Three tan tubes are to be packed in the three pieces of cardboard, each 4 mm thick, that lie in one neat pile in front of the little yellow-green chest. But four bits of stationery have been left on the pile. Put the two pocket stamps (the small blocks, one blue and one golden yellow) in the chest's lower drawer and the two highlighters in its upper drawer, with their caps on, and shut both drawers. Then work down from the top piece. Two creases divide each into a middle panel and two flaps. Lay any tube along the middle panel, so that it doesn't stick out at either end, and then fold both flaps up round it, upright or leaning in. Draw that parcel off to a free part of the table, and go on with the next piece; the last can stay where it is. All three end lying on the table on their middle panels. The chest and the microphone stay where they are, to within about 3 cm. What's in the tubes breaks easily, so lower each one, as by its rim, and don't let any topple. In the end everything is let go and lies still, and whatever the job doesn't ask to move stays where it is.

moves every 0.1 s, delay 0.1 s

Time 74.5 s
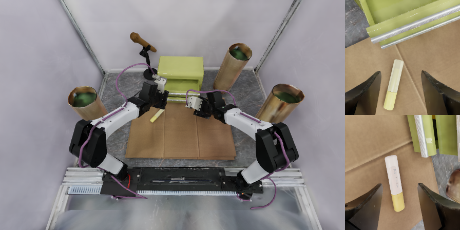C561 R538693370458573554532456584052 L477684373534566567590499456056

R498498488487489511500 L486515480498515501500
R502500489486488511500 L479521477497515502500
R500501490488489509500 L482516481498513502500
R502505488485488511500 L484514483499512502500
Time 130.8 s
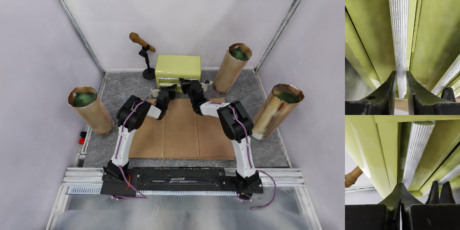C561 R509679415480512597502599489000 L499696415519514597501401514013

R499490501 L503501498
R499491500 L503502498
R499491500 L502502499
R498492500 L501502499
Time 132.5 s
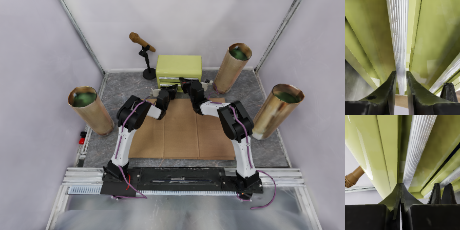C561 R510678415480511597502599490000 L501695414522513597502401513013

R499495499 L498504501
R499496500 L497504501
R499496499 L497504501
R499496500 L497504501
R500496500 L497504501
R499496497501500501514 L497504501
R499496494501500501510 L497504501
R499495493501500501528 L497504501
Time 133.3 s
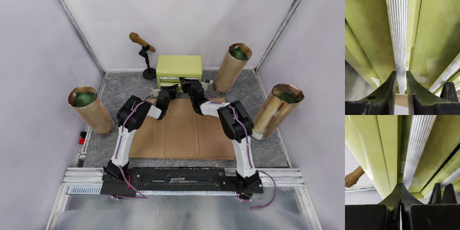C561 R509677415479509597501600491008 L501694414522513597502401513013

R502497494499501500521 L497505501
R505515495493502496533 L495504502
R505531496488503494521 L494502503
R505546497484503491534 L492499505501497499490
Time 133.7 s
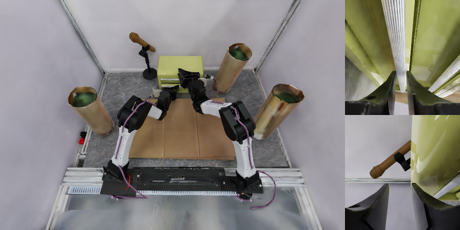C561 R508660415477491597492599507047 L503696413524515596503401515013

R505556497481502490521 L491499506501497499490
R505558499480502489530 L491499505501497499490
R505557501480502489517 L492499505501497499490
R505557506480502489511 L492499505501497499490
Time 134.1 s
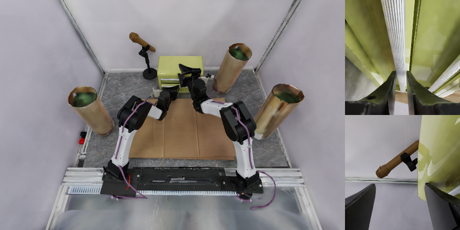C561 R508657415477489597491599509083 L503696413524515596503401515013

R505565510478502488500 L492499505501497499490
R504571508477501488500 L493498505501497499490
R502579505476501487500 L495498503
R500587502474501487500 L496499503
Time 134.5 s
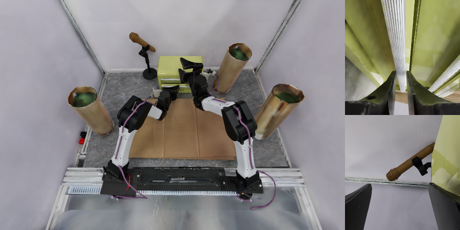C561 R510651417479485597489598513084 L503696413524515596503401515013

R499589501474501487500 L496499503
R499589501474501487500 L496499503
R499588501474500487500 L496498503
R498586500475500487500 L497498502
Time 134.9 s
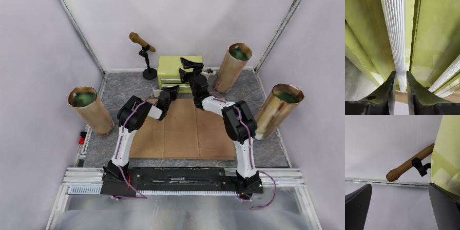C561 R510652417479487597490599512084 L503696413524515596503401515013

R498582500476500488500 L497499502
R499570503479500489500 L497499502
R499567506480500489500 L497499502
R499566509480500489500 L497498502
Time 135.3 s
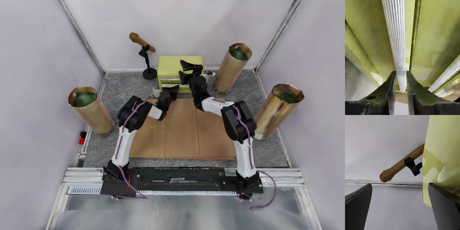C561 R510656417479489597491599509083 L503696413524514596503401514013

R499566509480500489500 L497499502
R500564511479500489500 L498499502
R501565512479500488500 L498499501
R502565512479501488500 L499499501
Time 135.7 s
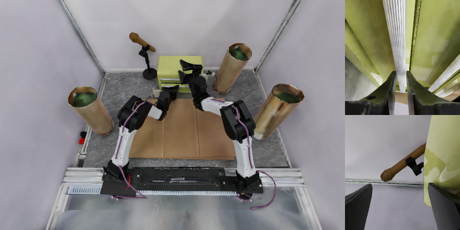C561 R509656418478487597490599511082 L503696413523514596503401514013

R503566510478501488500
R504568509478501488488
R505570509478502488488
R505568509478502488460
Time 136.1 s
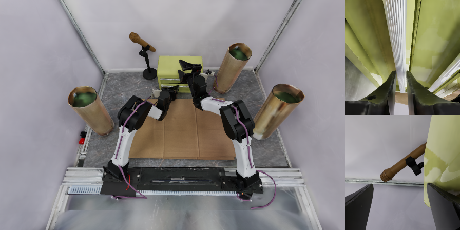C561 R508657419478489597490599509070 L503696413523514596503401514013

R505564508479502489460
R506560508480502489460
R506548506483502491463
R507544506485502491473
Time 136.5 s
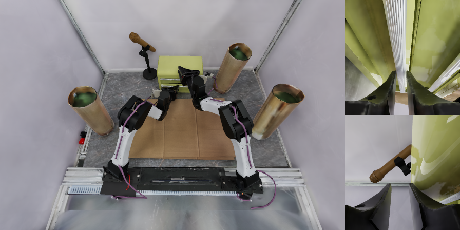C561 R508665419477497597494600502012 L503696413523514596503401514013

R506536505487502492489
R506530504489501493500
R505530503489501493500
R505530502489501494500
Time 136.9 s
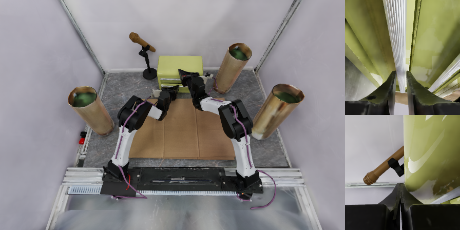C561 R509666420478498597496600501000 L503696413523514596503401514013

R503529501490501495500
R503529501490501495500
R503529501490501495500
R503528500490501495500
